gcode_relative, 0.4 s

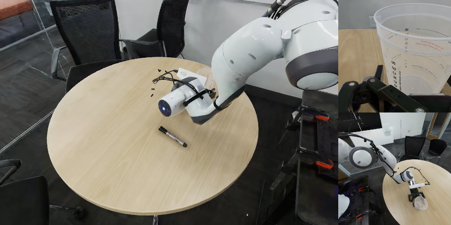R 597 -215 33, -19 -94 -29, -98 20 0, 88. Camera 409 586 658, 31 -64 -71, -90 -43 -1

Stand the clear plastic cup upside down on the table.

G91 G1 X-0.8 Y-0.6 Z-0.3 A0.2 B0.1 C-0.1 S78.3
